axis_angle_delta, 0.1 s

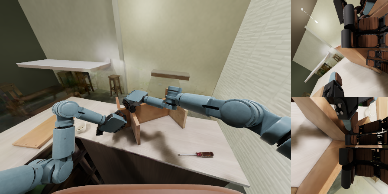R 539 101 175, 0 2 -100, -85 -53 -1, 0, tips -73 -89 89, -67 -95 101, -41 -92 86, -14 -82 62, 5 -92 53. L 505 220 141, 90 44 5, 40 -77 -49, 94, tips -77 65 114, -96 170 112, -74 185 108, -12 82 60, 8 92 53. Base. Camera 50 1 561, 86 0 -50, 0 -100 0

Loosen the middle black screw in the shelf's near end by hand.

right position: 0.0 0.0 0.0; thumb: 0.0 0.0 0.1; index: 0.0 -0.1 0.1; middle: 0.0 0.0 0.0; ring: 0.0 0.0 -0.1; little: 0.0 0.0 -0.1
left position: 0.2 0.0 -0.1; rotation: -0.22 0.80 -0.56 1.8; gripper: 9.1; index: 0.1 -0.2 0.1; middle: 0.1 -0.2 0.1; ring: 0.0 0.0 0.0; little: 0.0 0.0 0.0
base: 0.0 0.0 0.0
